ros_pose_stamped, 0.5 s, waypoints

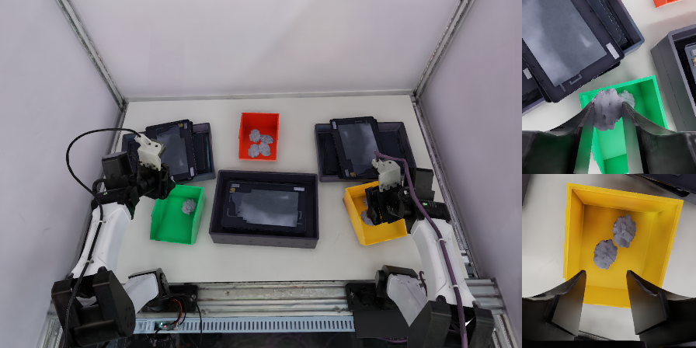R 218 -307 96, 57 21 -80, 35 -94 0, 51. L 300 299 138, 72 -32 -62, -37 -93 4, 33. Camera -174 -1 953, 52 3 -85, -1 -100 -3
right_pose: {position: {x: 0.2183, y: -0.3069, z: 0.0961}, orientation: {x: -0.933, y: -0.167, z: -0.314, w: 0.056}}
right_gripper: {position: 0.0509}
left_pose: {position: {x: 0.3001, y: 0.2990, z: 0.1376}, orientation: {x: 0.885, y: -0.162, z: 0.424, w: 0.103}}
left_gripper: {position: 0.0326}

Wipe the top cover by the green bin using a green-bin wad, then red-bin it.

right_pose: {position: {x: 0.2184, y: -0.3068, z: 0.0961}, orientation: {x: -0.933, y: -0.168, z: -0.314, w: 0.056}}
right_gripper: {position: 0.0522}
left_pose: {position: {x: 0.4051, y: 0.3213, z: 0.1271}, orientation: {x: 0.747, y: -0.336, z: 0.531, w: 0.215}}
left_gripper: {position: 0.0117}
